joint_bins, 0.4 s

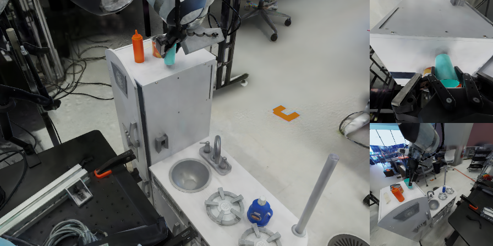R joints 0 49 32 -91 10 143 -83, 623 405 432, -7 51 -86, -99 -12 1, 46. Camera 190 -365 924, 40 62 -67, 84 -54 0

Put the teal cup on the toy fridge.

128 128 129 128 128 128 128 19
